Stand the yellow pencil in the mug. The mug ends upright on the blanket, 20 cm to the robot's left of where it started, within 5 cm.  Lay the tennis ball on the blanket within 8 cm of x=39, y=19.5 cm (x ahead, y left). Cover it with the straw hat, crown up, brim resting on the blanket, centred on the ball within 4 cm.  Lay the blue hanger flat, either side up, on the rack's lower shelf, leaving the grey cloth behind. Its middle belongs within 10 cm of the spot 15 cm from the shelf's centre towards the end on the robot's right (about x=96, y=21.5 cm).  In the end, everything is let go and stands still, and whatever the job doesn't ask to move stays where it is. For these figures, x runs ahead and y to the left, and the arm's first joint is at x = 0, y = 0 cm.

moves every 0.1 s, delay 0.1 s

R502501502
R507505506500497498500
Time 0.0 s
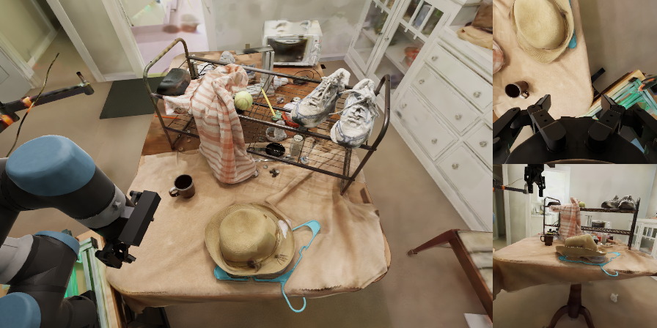C554 R438631293502600499480500402085

R514512514500494497500
R522520524500490495500
R528529535500486493500
R532537547500482491500
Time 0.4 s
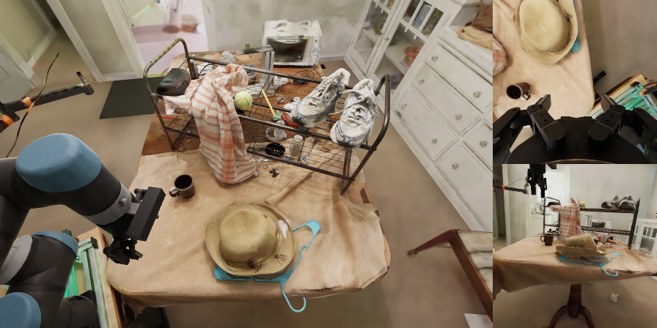C554 R442634297505600500486500401085

R533544559500479489500
R530551569500476487500
R524556579501474486500
R516559586502473485500
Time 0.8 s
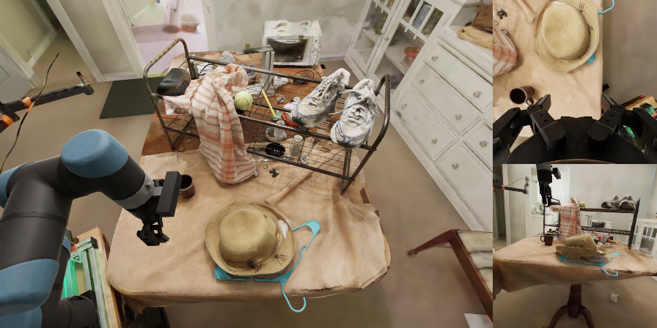C554 R451644311515599502503501400085

R506561590502472485500
R495561591503472485500
R485559589503473485500
R476556584504474486500
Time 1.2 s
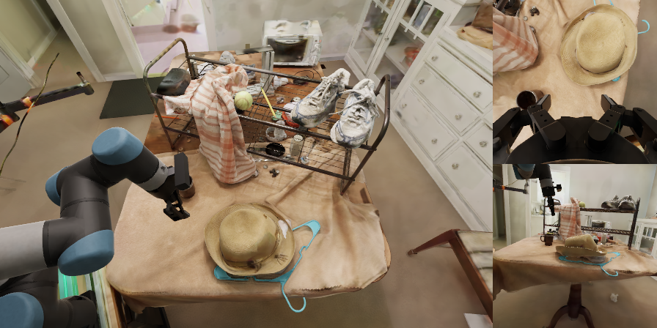C554 R453658333527596509527501404085

R469552577504476487500
R465546568504478489500
R465540557504481491500
R468532544503485493500
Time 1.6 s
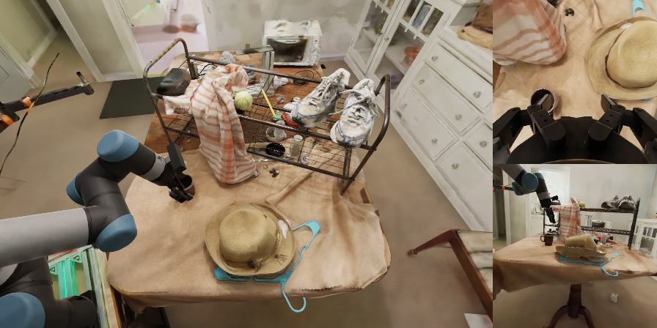C554 R447669351535592518545501411085

R474524531502489495500
R482517519501493497500
R488511510500496498500
R493507504
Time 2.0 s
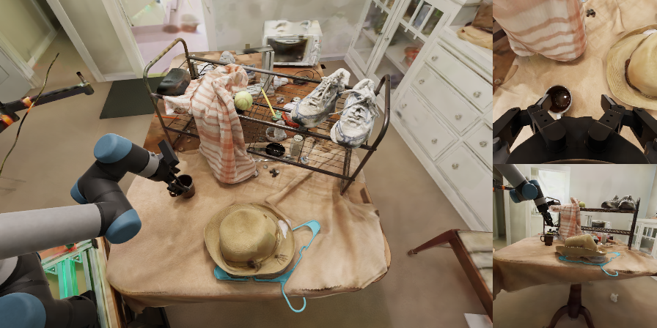C554 R441674359537590523552500415085

R496505501
R497504499
R498504499
R498503499
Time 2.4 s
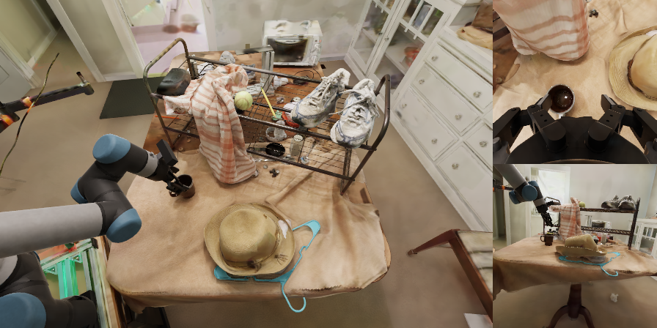C554 R441674359537590523553500415085

R498503499
R499502499
hold
hold
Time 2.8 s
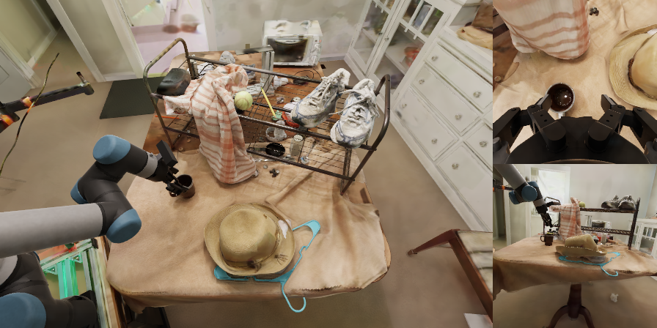C554 R440675359537590523553500415085

hold
hold
R501505501500500500460
R502510502500500500460
R503516503500500500460
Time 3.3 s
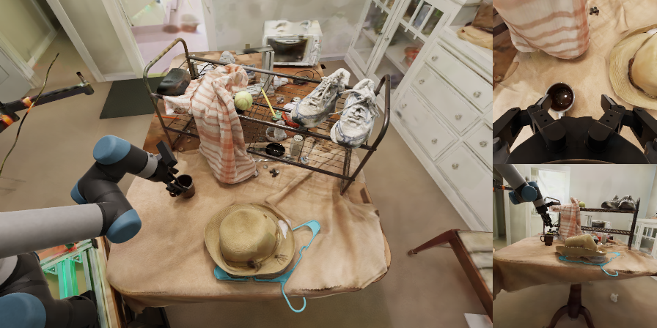C554 R440676359537590523553500415085

R503520504
R503523505500500500460
R502524505500500500473
R502524505500500500486
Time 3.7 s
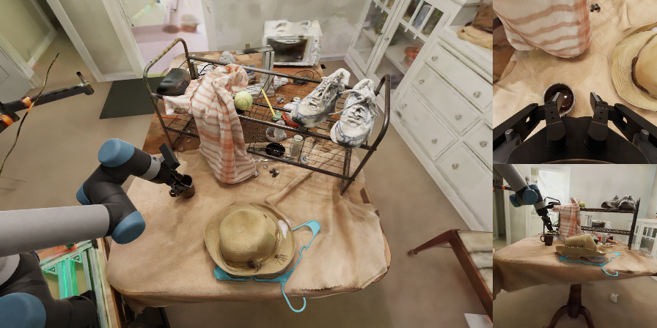C554 R441681360537590523553500415045

R502521504500500500491
R501521503
R501521502
R500521501
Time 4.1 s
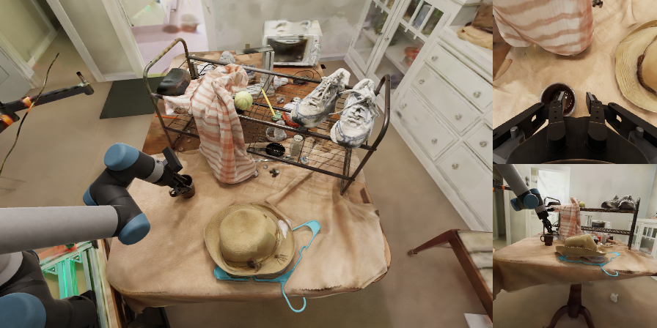C554 R442686361537590523554500416036

R500521501
R500520500
R500519500
R500514500
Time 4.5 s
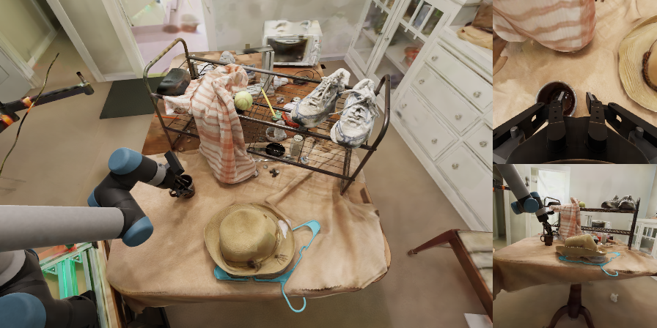C554 R442691361537590523554499416036

R500511500
R500509500
R500506500501500500464
R500504500501500500464
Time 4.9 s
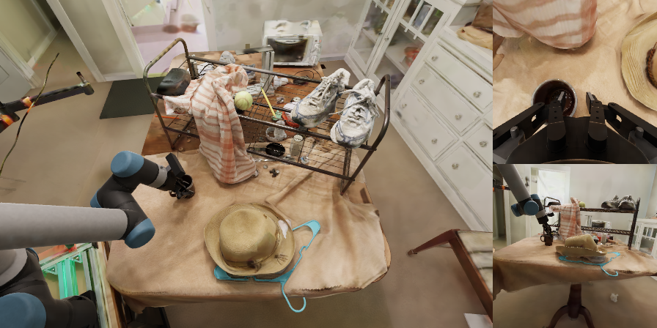C554 R442694361537590523554500416036

R500503500500500500464
hold
R500501500500500500472
R500500500500500500486
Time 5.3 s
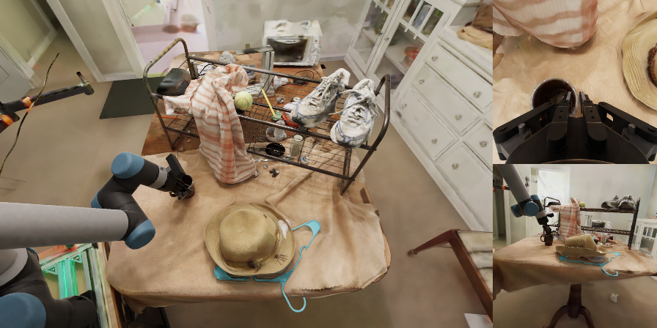C554 R441694361537590523554500416010

R500500500500500500491
R500500500500500500491
R500500500500500500491
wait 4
R500494500
R500488500
R500482500
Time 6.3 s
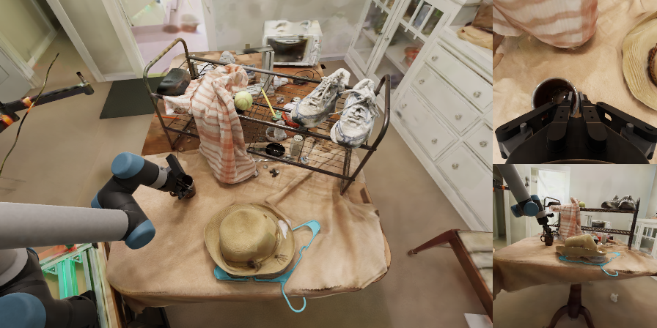C554 R441694361537590523554500416009

R500477501
R501475501
R501479501
R502484502
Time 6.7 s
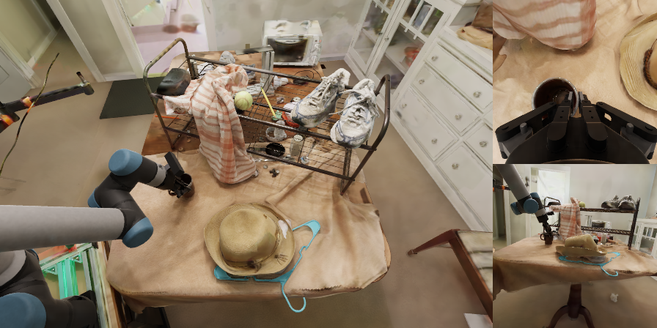C554 R441690361536590523554500416009

R502489502
R502492502
R502494502
R502495502
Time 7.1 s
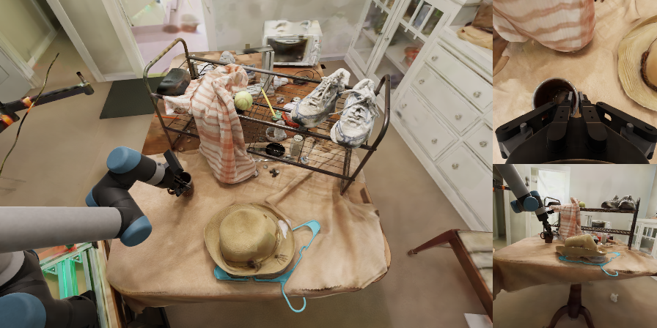C554 R441688361536590523554500416009

R502495502
R501496501
R501498501
hold
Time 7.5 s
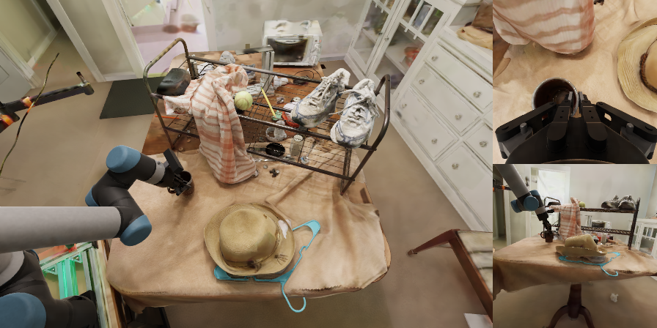C554 R442687361537590523554500416009

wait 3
R495501511
R481501541
R459502579499500501491
R434503611
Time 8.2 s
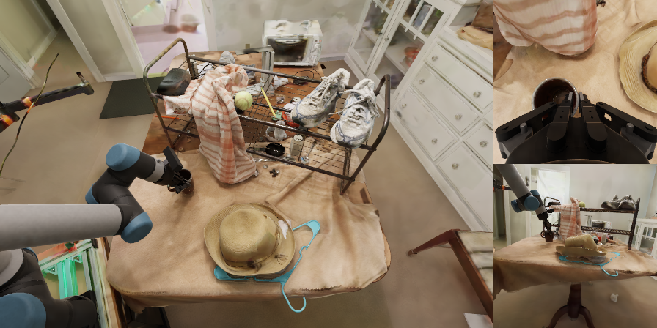C554 R440687367537590524554500416009

R440503596
R428504599
R434504580500500500491
R449504558
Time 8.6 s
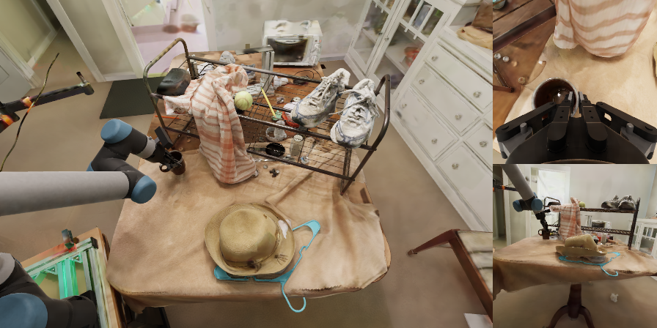C554 R424687391537590523554500416009

R465504536
R480503519
R490503509
R495503504
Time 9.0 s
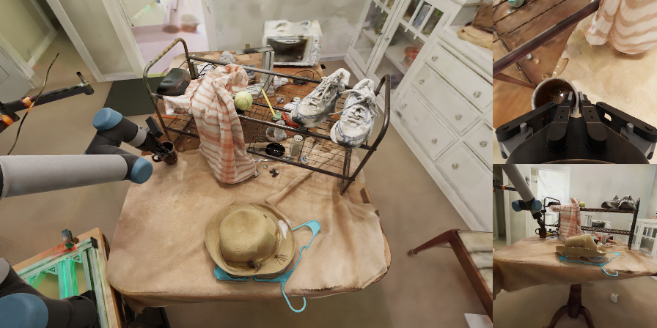C554 R416687400537590524554500416009

R497503501
R499502500
hold
hold
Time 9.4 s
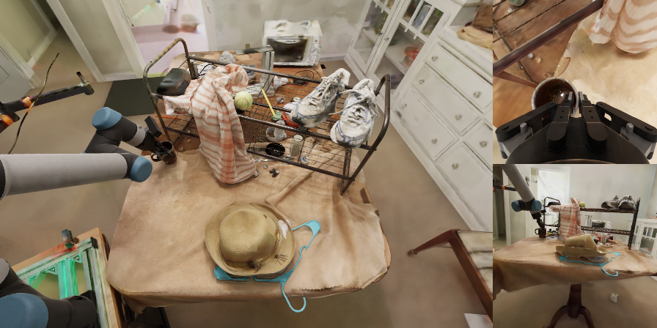C554 R416688401537590523554500416009

hold
R501506500
R501512500
R501518500
R500516499
R500514499
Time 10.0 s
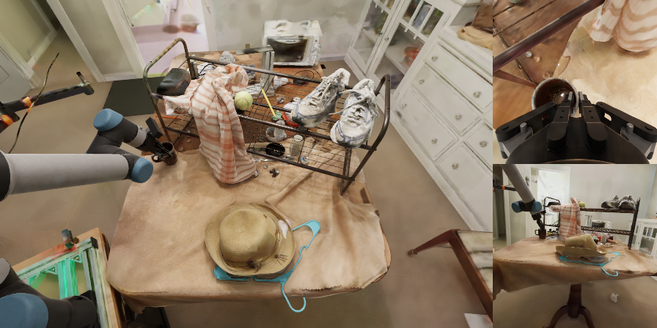C554 R416691401537590523554500416009

R500512499
R500510499
R500508499
R500507498
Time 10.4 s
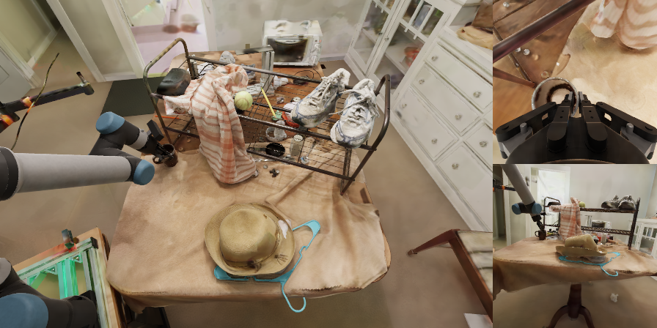C554 R416693401537590523554500416009

R500505498
R500504498500500500514
R500503498500500500512
R500502498500500500512
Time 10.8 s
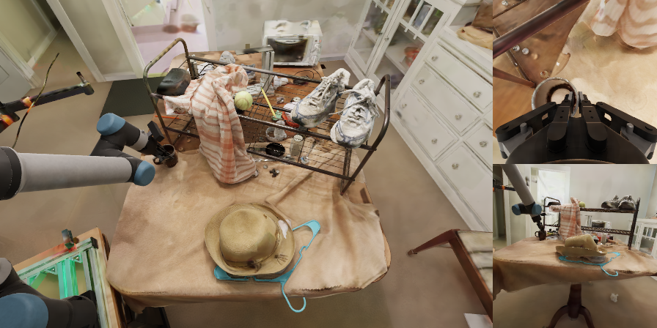C554 R416694401537590523554500416009

R500502498500500500512
R500502498500500500510
R500502498
hold
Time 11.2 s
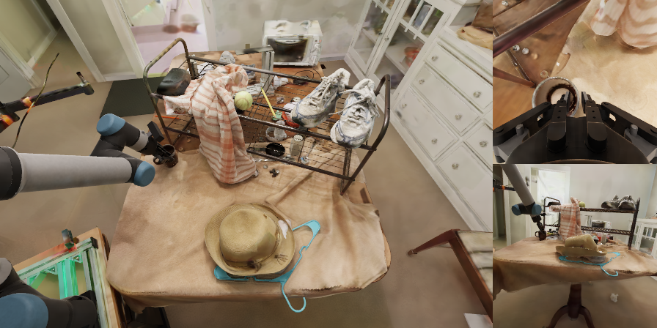C554 R416694401537590523554500416021

hold
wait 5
R500493501
R500487501
R500481501
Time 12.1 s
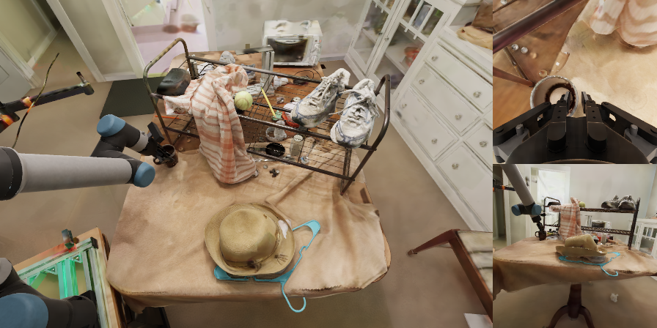C554 R416694400537590523554500416021

R500476501
R500479501
R500478502
R500476502
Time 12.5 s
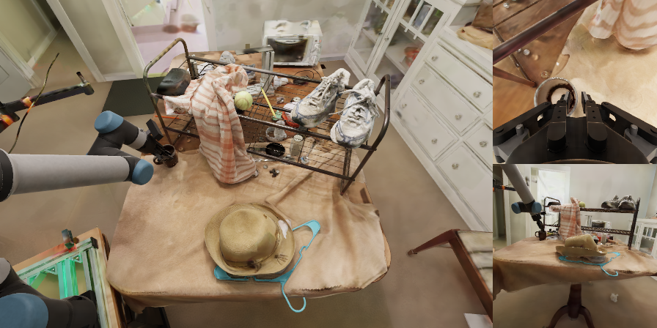C554 R416690400537590523554500416021

R500474502
R500472502
R500477502
R500482502
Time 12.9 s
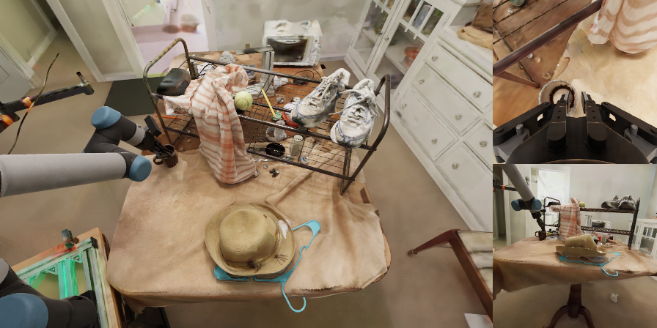C554 R416685400537590523554500416021

R500488502
R500492502
R500494502
R500495502
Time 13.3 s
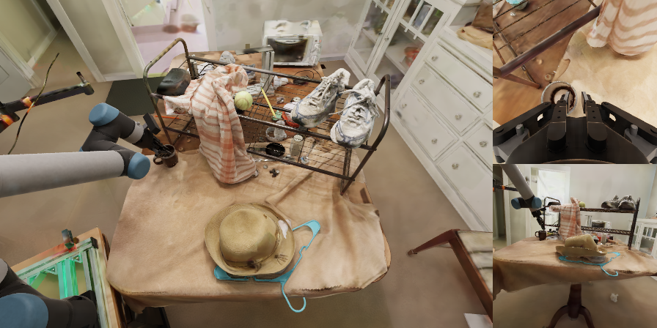C554 R416683400537590523554500416021

R500495501
R500496501
R500498501
hold
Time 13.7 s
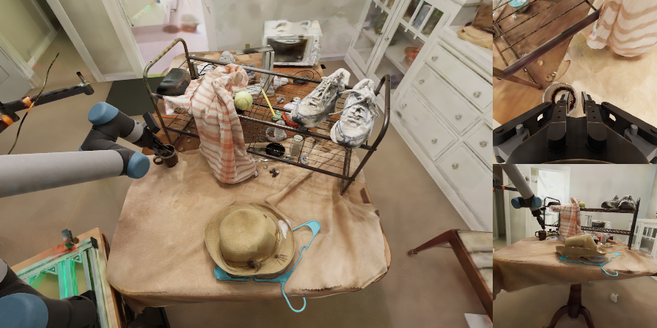C554 R416682401537590523554500416021

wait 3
R506493497500499499500
R522471492502498497500
R544438481505495493500
R566403466507493488500
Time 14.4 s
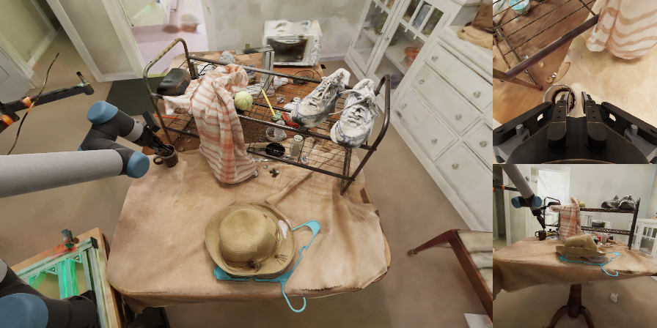C554 R419678400538589525555500416021

R558415468506493489500
R567394452506492485500
R549421461504494488500
R556402446504493484500
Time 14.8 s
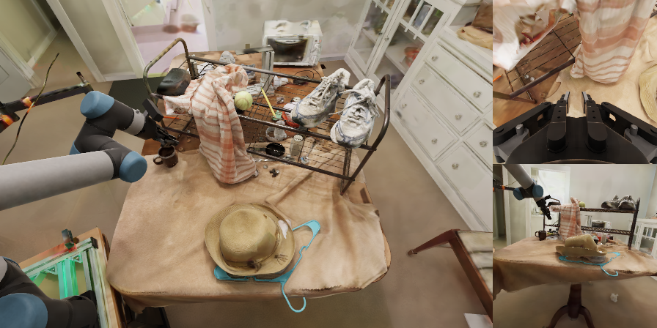C554 R434654392545583533560499420021

R557390432504493480500
R545410442503494483500
R542406434502494481500
R534416436500495481500
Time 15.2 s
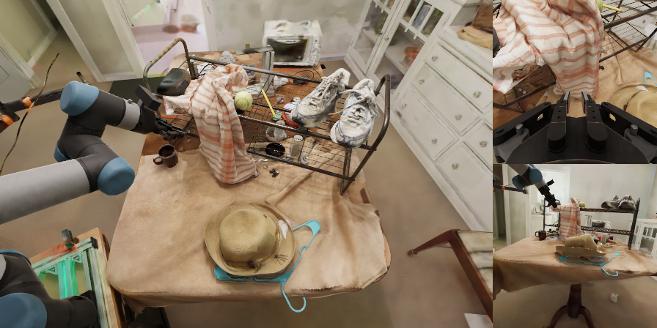C554 R446630378555574538563493423021

R526430444500496484500
R517452459499498488500
R510472474499499493500
R505487485499499497500
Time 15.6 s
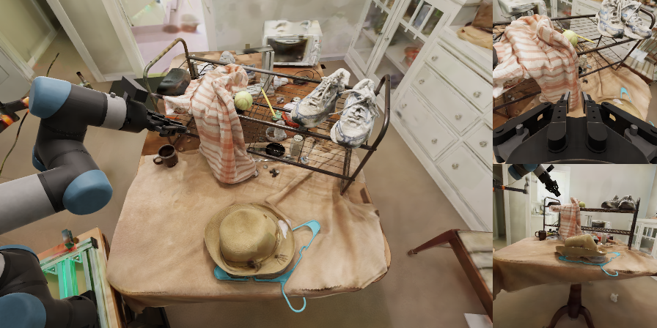C554 R452614366563567540564485425021

R503495492
R501500496
R501502497
R500502498
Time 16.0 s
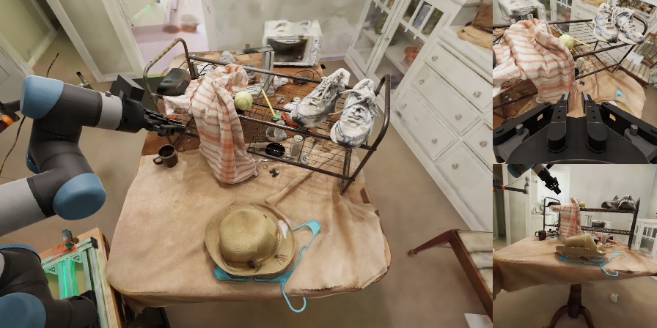C554 R453612364563566540564484425021

R500502499
hold
hold
hold
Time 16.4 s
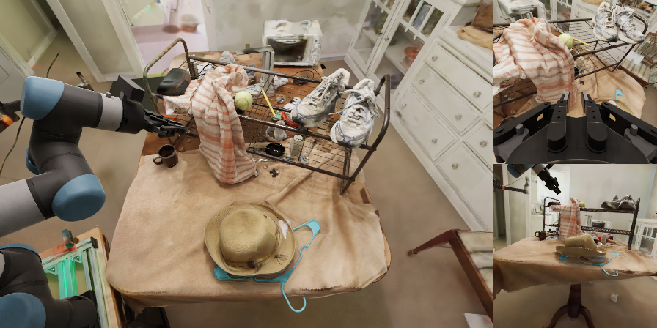C554 R453613364563567540565484425021

hold
R502499503
R509497510498497500500
R520495520495492500500
R533491532491487500500
R546489544488481500500
R559488554485476500500
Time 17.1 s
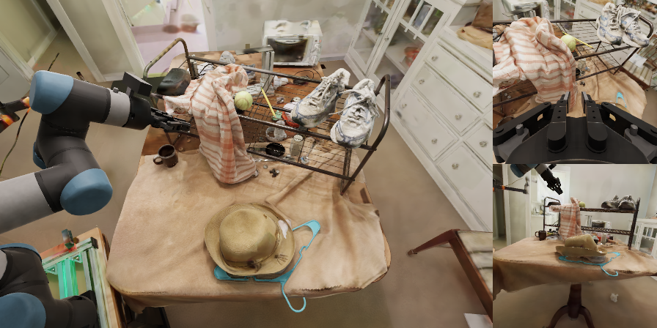C554 R458612369560569541570480431021

R570488561484471500500
R579491566483467500500
R586495567483464500500
R590499566485462499500
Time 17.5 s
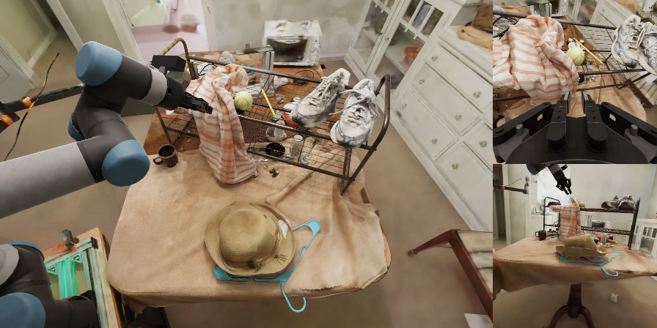C554 R475609384549575544584472454021

R591504562487462499500
R589509557489462498500
R586513551491463498500
R579516544493465498500
